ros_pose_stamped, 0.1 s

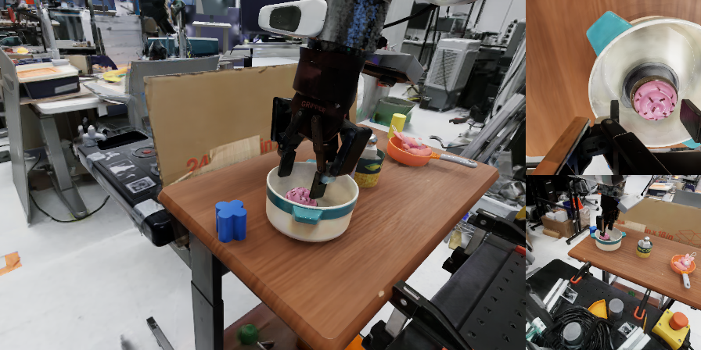R 512 163 64, 2 13 -99, -100 0 -2, 60. Camera 268 428 264, 68 -55 -48, -60 -79 6
pose: {position: {x: 0.5120, y: 0.1630, z: 0.0642}, orientation: {x: -0.705, y: 0.706, z: 0.041, w: 0.054}}
gripper: {position: 0.0604}

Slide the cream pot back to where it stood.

pose: {position: {x: 0.5029, y: 0.1424, z: 0.1060}, orientation: {x: -0.704, y: 0.705, z: 0.059, w: 0.056}}
gripper: {position: 0.0559}
